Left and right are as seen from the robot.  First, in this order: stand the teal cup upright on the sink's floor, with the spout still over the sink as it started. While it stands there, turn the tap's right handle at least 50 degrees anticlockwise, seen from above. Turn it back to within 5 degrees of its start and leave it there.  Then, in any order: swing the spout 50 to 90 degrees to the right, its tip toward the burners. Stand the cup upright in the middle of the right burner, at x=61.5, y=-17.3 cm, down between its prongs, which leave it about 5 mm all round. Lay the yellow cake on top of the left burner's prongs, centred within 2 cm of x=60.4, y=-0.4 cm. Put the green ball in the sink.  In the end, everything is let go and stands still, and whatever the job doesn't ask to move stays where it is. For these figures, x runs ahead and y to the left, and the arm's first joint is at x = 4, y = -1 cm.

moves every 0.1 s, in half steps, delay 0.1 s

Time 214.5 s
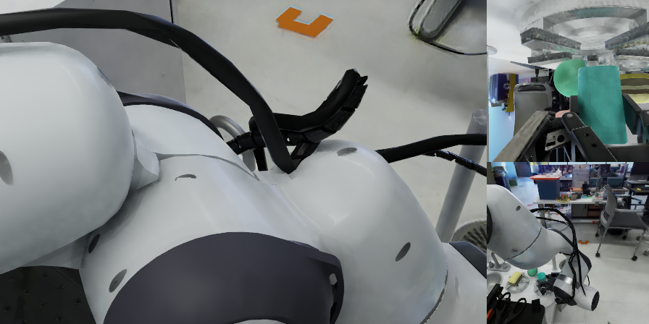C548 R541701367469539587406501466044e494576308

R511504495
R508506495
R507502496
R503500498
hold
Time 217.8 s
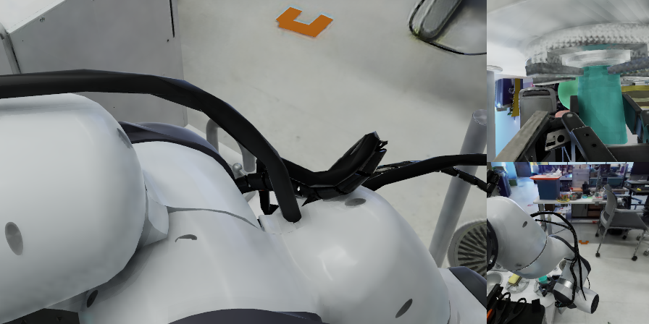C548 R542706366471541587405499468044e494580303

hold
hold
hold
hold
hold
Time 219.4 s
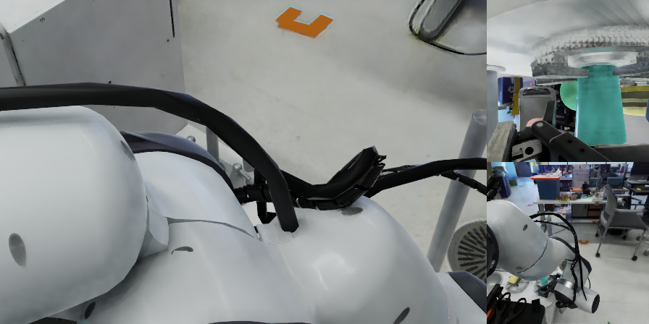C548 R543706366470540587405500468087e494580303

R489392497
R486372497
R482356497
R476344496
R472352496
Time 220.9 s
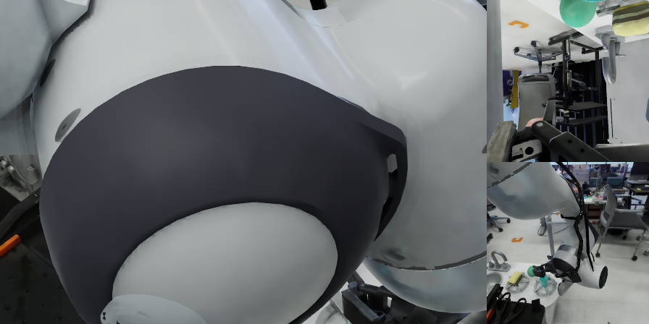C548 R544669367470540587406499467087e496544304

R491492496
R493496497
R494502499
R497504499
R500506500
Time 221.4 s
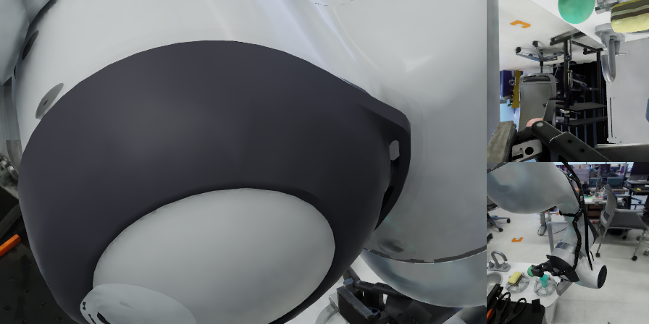C548 R543667366471540587405500468087e496540303

R503504501
R504504502
R506504501
R506504501
R506504501
R506504501
R506504501
R504504502
R503504501
R503504501
R501504502
R500504500
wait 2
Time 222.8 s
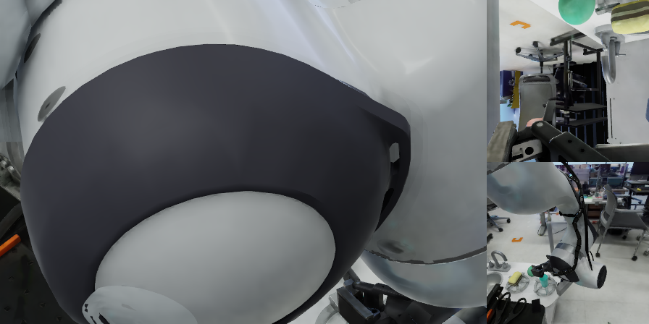C548 R543667366471540587405501468087e496541303

R498502501499498503500e499502503
R493506500494498506500e499500506
R481512500488496510500e498498508
R467522497479492515500e494494513
R456530497471490518500e493490519
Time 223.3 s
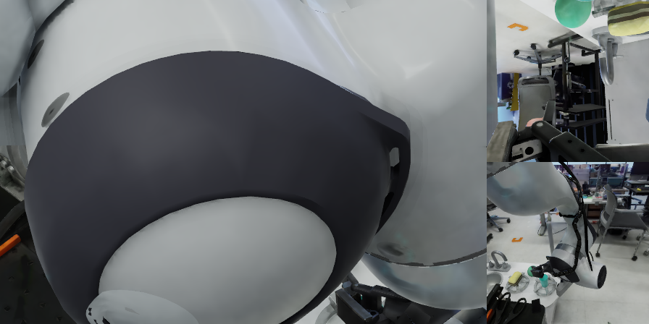C548 R542669366469542585406497467087e496541303

R448538497463488521500e490488525
R443542496454488521500e489484531
R440544491447488521500e485480536
R442542487443490519500e483476537
R445538480439492515500e481470538
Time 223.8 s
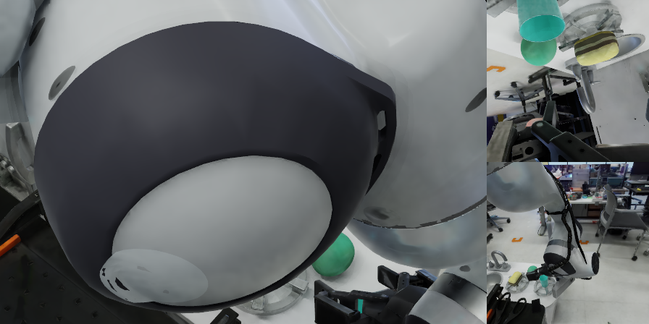C548 R533678364456557570410477463087e495541307

R450532477436494512500e478466537
R456524475433496506500e475460539
R465516477433498499500e472456539
R474508481434498492500e471454540
R484502489438500484500e469452541
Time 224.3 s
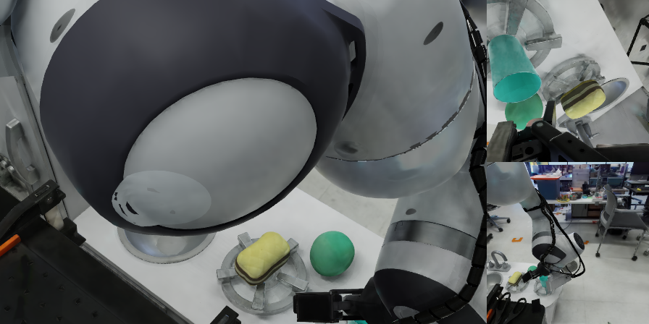C548 R527687361450577540413459472087e492540314

R492494498444502478500e468452539
R498488508451504474500e467452537
R503482520456506471500e466454536
R504476533463508467500e466454533
R504470545470508464500e465454531
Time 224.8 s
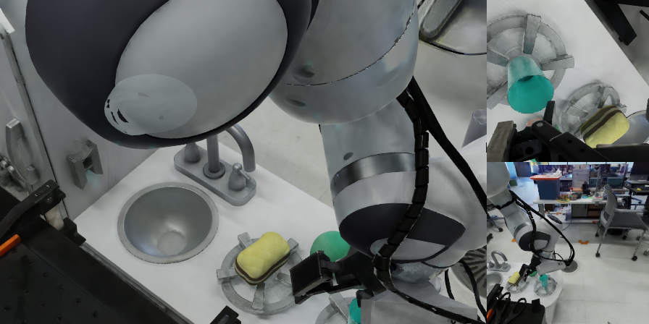C548 R529690364464593511407466485087e487536322

R502464556479508463500e466454528
R496460561488506465500e465454527
R489456566491506468500e467456523
R485456566496506472500e468458520
R479456565500506474500e471460518
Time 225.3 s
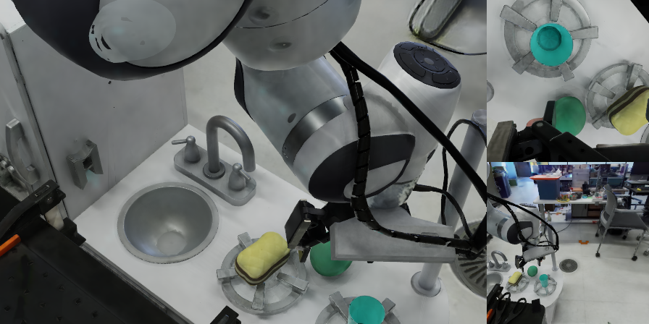C548 R533686378487599502401487491087e482533328

R476456560504506476500e474462514
R472460553504504481500e476464510
R472462541505504485500e479466508
R473468529504504491500e482468504
R477472512503502493500e485470502
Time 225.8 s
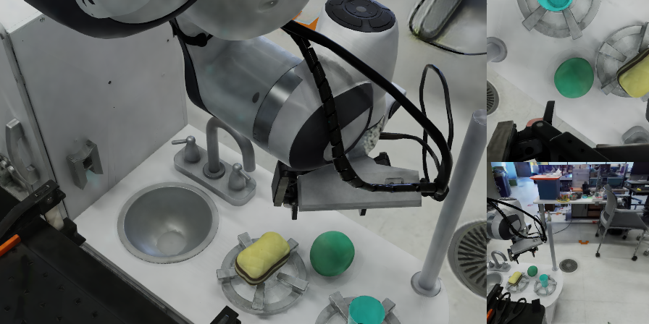C548 R531681393502600506400502493087e479531332

R480478498e489472497
R482482490
R484482486
R484484486
R484482486
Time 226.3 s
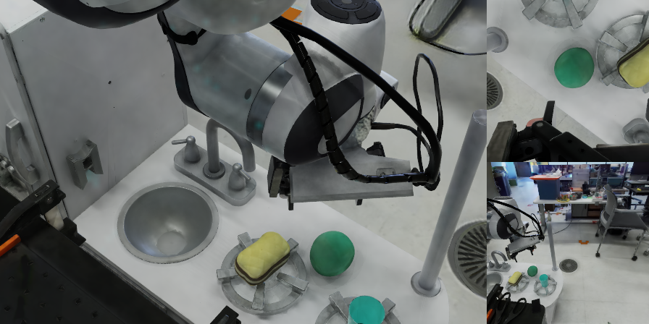C548 R530681394503600507400504493087e478530332

R484484486
R488488489
R493494493
R498500497
hold
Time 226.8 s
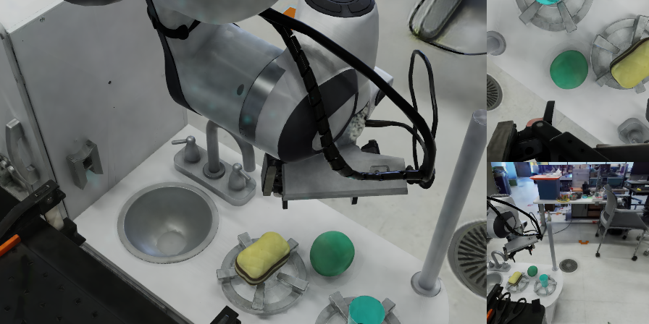C548 R528678393503600506400504493087e477527331

R503504501
R506504501
R506504501
R506504501
R504504502
R502504503
R502504503
R502504503
R502504503
R502504503
R502504503
R502504503
R502504503
R502504503
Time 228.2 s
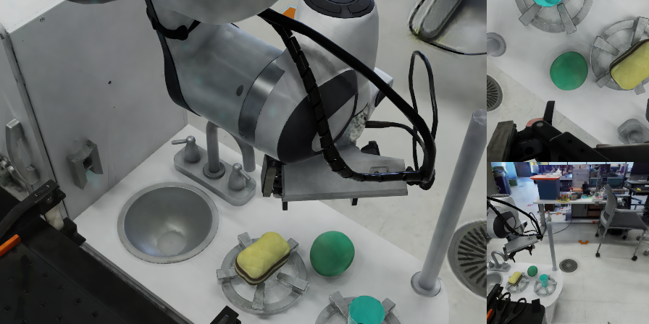C548 R528678392503600506400504493087e477527331

hold
hold
hold
hold
hold
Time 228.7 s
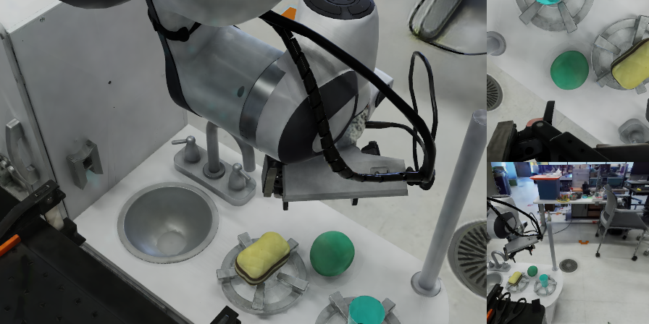C548 R528679393503600506400504493087e477529332

R509516504501514502500
R519532507501526502500
R528562511502548503500
R535588514503564505500
R534596517505570504500
R534596517505568504500
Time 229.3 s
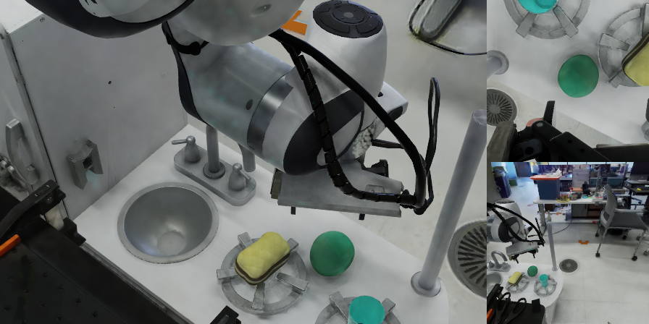C548 R532686393504600506401503516087e478535334

R523576514505552504500
R516554511504538502500
R510528508504524502500
R509512506503516501500
R506502506503510501500
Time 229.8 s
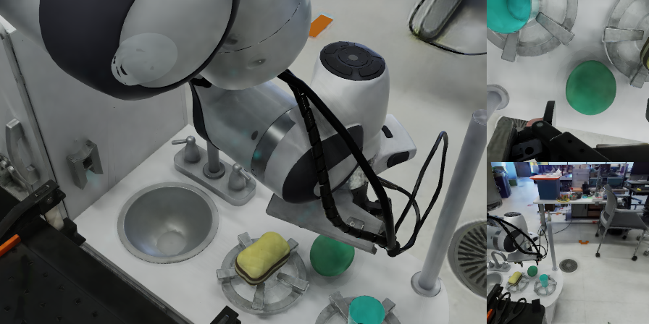C548 R535698394504600506409501541087e478547337

R503498505501506502500
hold
hold
hold
R496502498
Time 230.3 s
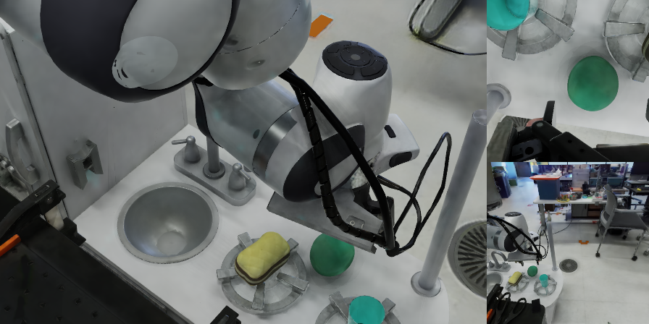C548 R536698395505600507410501544087e478547337

hold
hold
hold
R500514500
R502530503
R502548503
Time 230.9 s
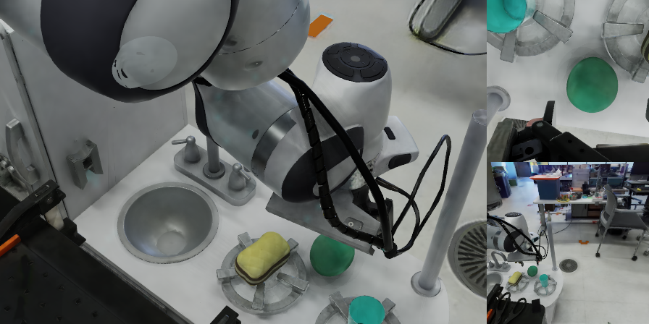C548 R536699395504600507411501545087e478549338

R503562505
R504568507
R505568508
R505554508
R506542506
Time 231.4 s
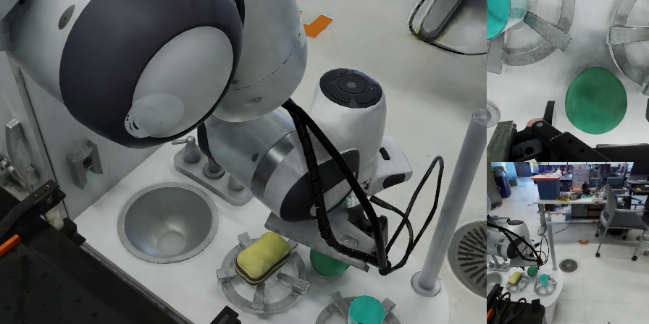C548 R535709395504600507411500545087e478558338

R506524506
R506510506
R505502504
R504498502
R503498501500500500460
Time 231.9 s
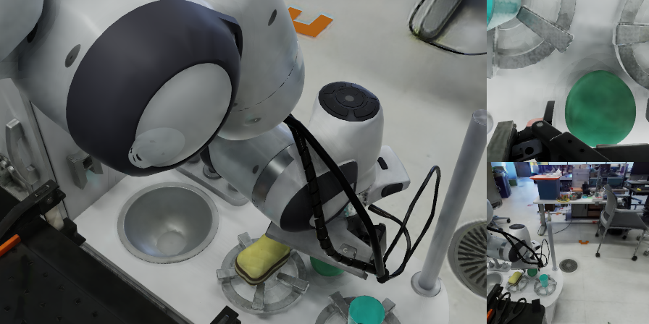C548 R536713396504600507411501545087e478563338

R499500498500500500460
R498502497500500500460
R498502497500500500460
R498502497500500500460
R499500498500500500460
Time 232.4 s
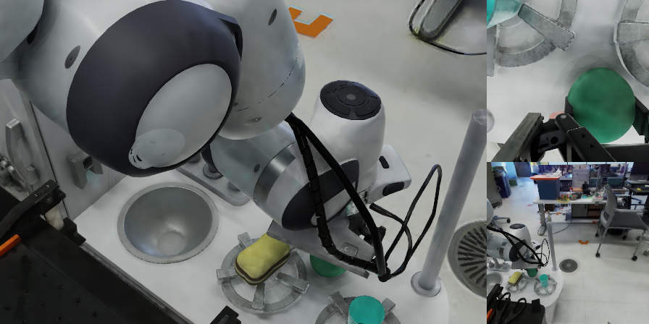C548 R536713396504600507411501545054e478563338

R499500498500498500460
R499500498500498500460
R494478494
R489456490
R487422487
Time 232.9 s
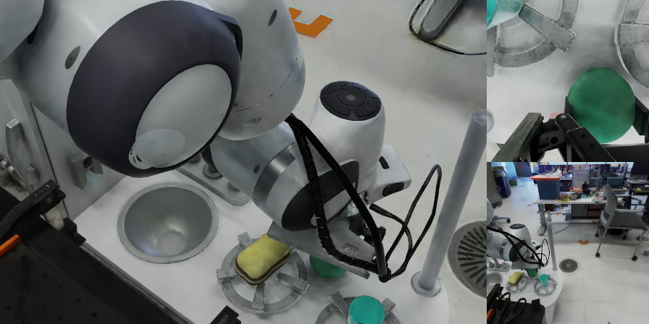C548 R536713395504600507410501544054e478562338

R483388485
R476366484
R464358485
R425378493498502501490
R388402502497504502490
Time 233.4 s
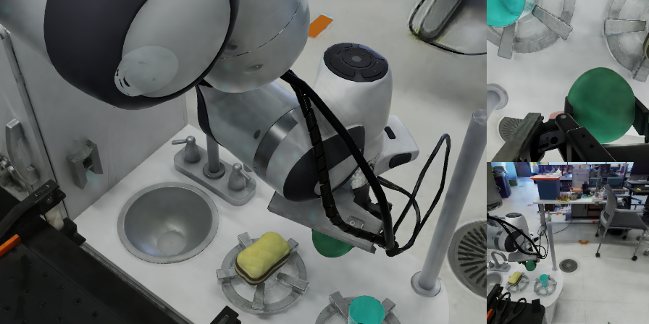C548 R535697396504600507410501544054e477548339

R354436516495506503490
R340458523494508501490
R336472525494508501490
R342476523494508501490
R350478523496508500490
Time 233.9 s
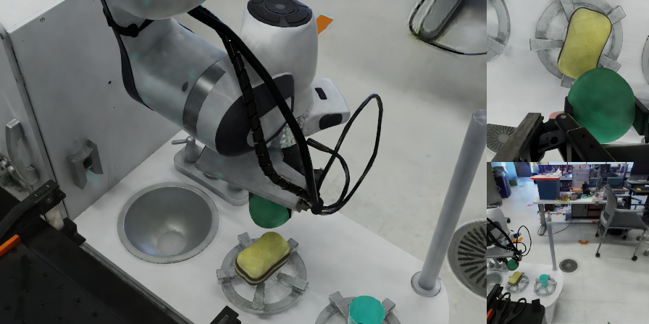C548 R510690402500600503410499544054e466535345

R356480526496510500490
R362502532500510500490
R366522539503510498490
R391552537506510499490
R414578535508510497490
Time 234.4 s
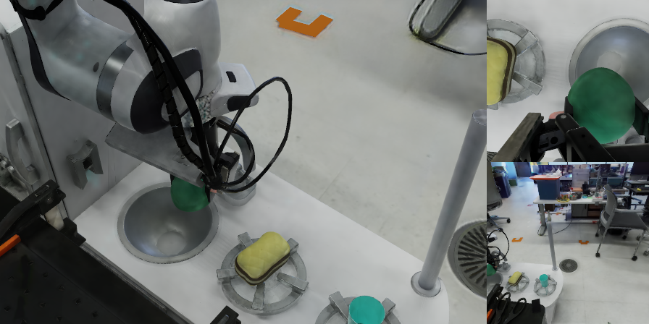C548 R481692410498600500412498547054e453534353

R446594527508510497490
R471602525508508497490
R492604524509508499490
R500604526509506499490
R503602527509506499490
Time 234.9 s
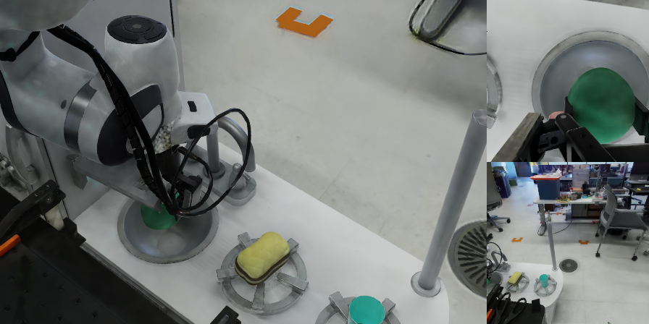C548 R471708411499600501412499548054e447546358

R504600528507506500490
R503584527507506500490
R502570525507506500490
R498550520507506500490
R498536515507506500490
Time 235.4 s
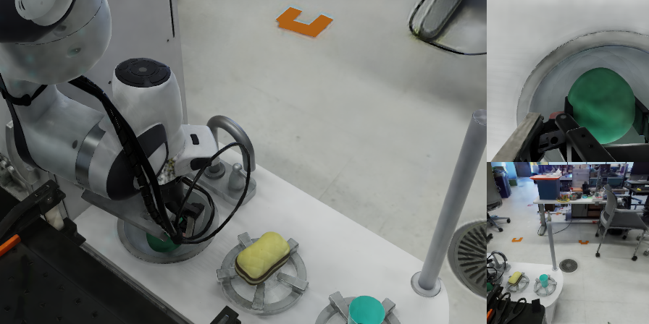C548 R471723412499600501412499548054e447561359

R498520515507506500490
R498510515507506500490
R498504515506506501490
R498500515506506501490
R497500514506506501490
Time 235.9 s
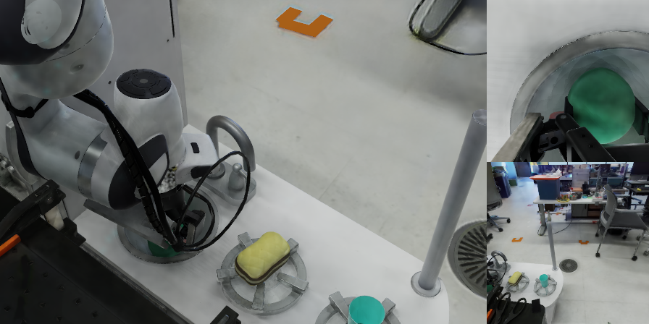C548 R471727412500600502412499548054e447566359

R496500512506506501490
R496502509506506501490
R499502506
hold
hold
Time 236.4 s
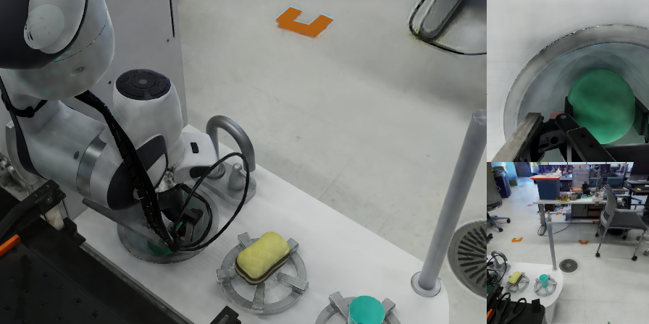C548 R471727414499600504414497551054e448566358

hold
hold
hold
hold
hold
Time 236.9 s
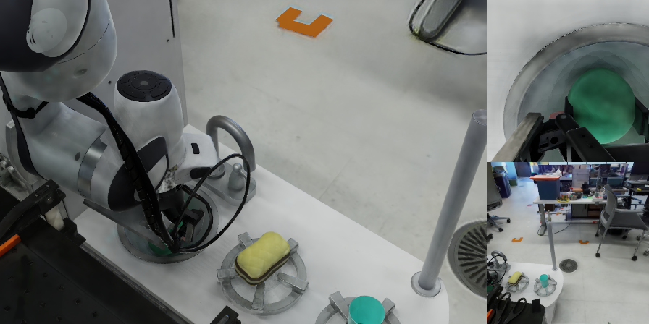C548 R471727414499600505414497551054e448566358

hold
R502498499499500498521
R502498499499500498521
R502498499499500498521
R502498499499500498513
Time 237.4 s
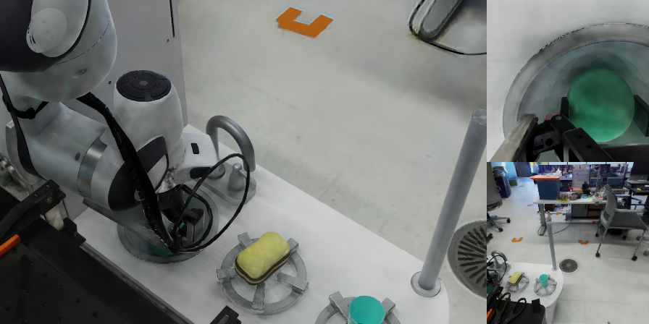C548 R471727414499600505414497551066e448566358

R500478496
R497460492
R498430489
R495404484
R496384482496498500512
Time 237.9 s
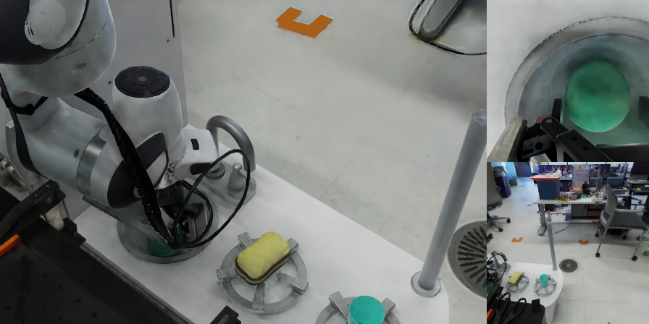C548 R471724415500600506414497551075e448563358

R495374477496498500512
R501362468494498501509
R505352459494498501500
R513342449494498501500
R517334444492498503500
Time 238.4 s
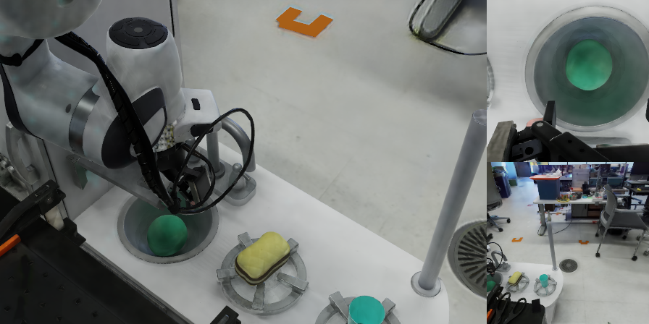C548 R473704417501600508414497551087e449545357

R521330435492498505500
R524328429490496506500
R528324416489494505500
R533322409489494505500
R533322402489494505500
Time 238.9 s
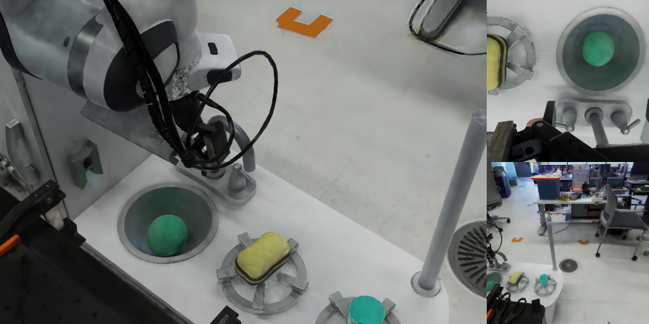C548 R481677412502600507415498552087e449521349

R533322399489494505500
R532326400489492505500
R529332404490492506500
R521356416492492505500
R514378428493494504500
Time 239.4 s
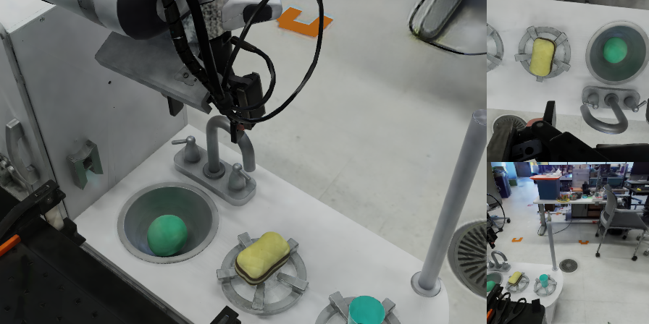C548 R492648400502600502414500551087e447499333

R504414446493494504500
R497442462494494506500
R491468470496494505500
R488482477496494505500
R486490478496494505500
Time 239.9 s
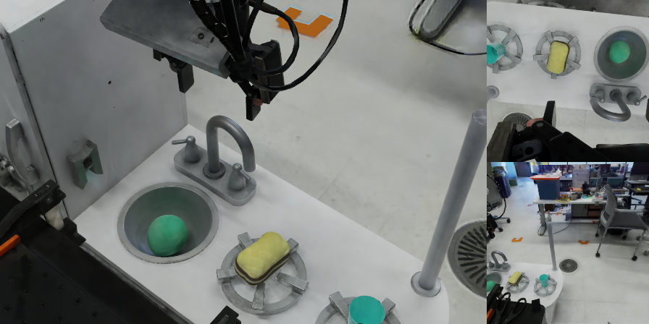C548 R496634395502600501414501551087e444490324

R487490480496494505500
R487488480496494505500
R488488481496494505500
R490488485
R493490488
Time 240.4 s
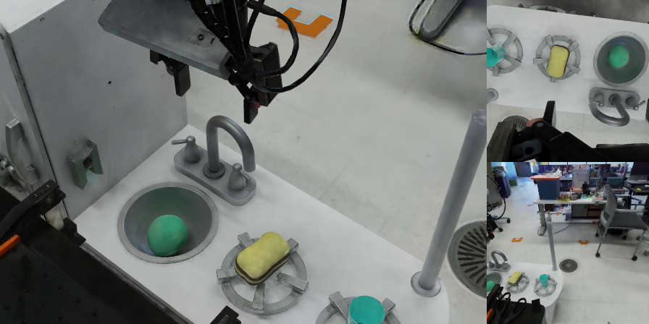C548 R495634393501600499413501549087e444490323

R496492493
R496496498
hold
R499502503
R499504503
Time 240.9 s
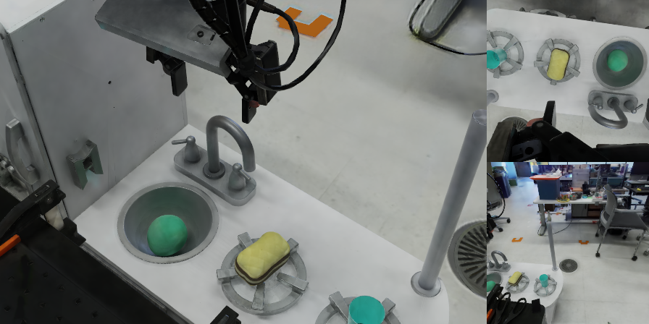C548 R494633391500600499412500548087e443489322

R499504503
R500504504
R500504504
R500504504
R500504504
R500504504
R502504503
R502504503
R502504503
R502502503
R502502503
R502502503
R502500503
R503500505
R503500505
hold
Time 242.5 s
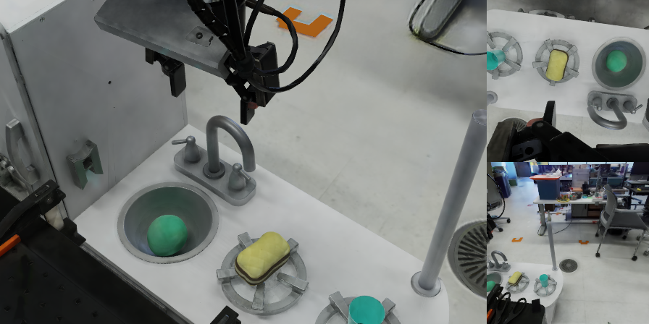C548 R494633392499600499413500548087e443489322

hold
hold
hold
hold
hold
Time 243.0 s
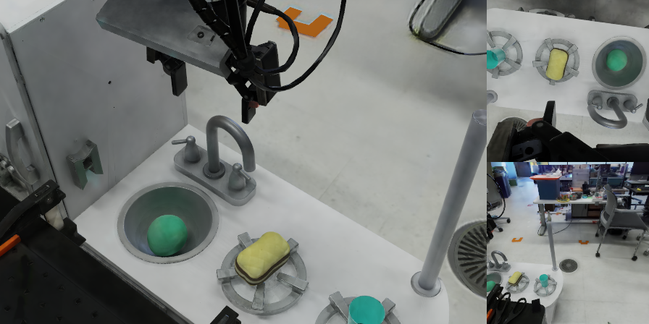C548 R494633392500600499413500548087e443489322

hold
hold
hold
hold
hold
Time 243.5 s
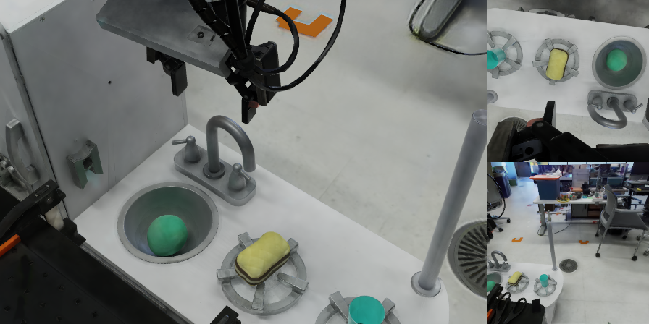C548 R494633392500600499413500548087e443489322

done
